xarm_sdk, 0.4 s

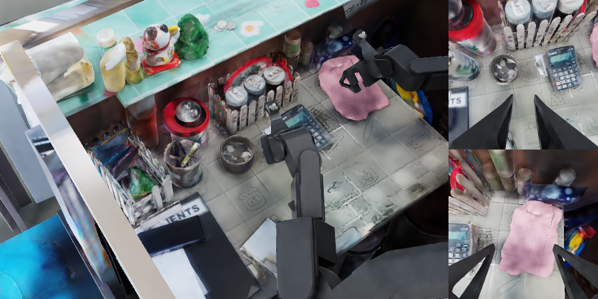R 489 -303 103, 57 -15 -81, -26 -97 0, 98. L 530 49 127, 47 -30 -83, -55 -84 0, 35. Camera 155 756 1267, 34 -46 -82, -81 -59 0
right.set_servo_cartesian([488.7, -302.9, 103.3, -179.9, -36.3, -15.3])
right.set_gripper_position(833)
left.set_servo_cartesian([529.5, 49.3, 126.7, -179.8, -34.0, -33.2])
left.set_gripper_position(299)

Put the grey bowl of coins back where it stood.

finish()
